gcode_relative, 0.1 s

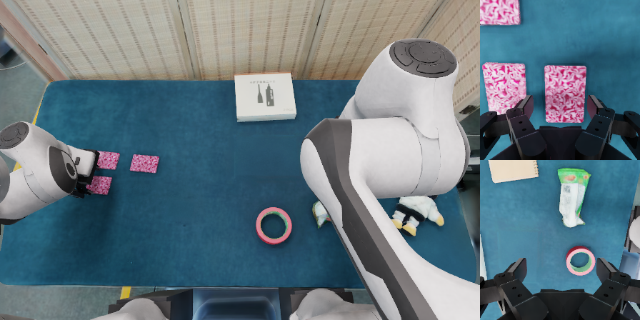R 328 -252 302, -2 0 -100, -100 -2 2, 85. L 417 417 35, 2 0 -100, -99 15 -2, 68. Camera 127 -46 882, 36 0 -93, -5 -100 -2

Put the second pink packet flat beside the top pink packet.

T2 G91 G1 X7.3 Y-5.6 Z20.8
